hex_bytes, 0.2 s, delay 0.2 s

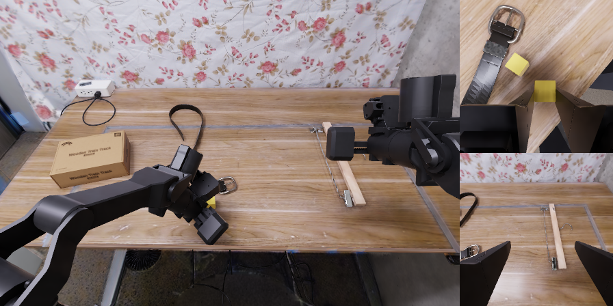R 270 378 385, 0 64 77, 100 2 -1, 86. L -69 593 335, 32 91 25, 66 -2 -75, 22. Camera 636, -1 73 68, 100 1 0

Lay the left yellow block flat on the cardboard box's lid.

800800800800800800007841802778800800800D2C
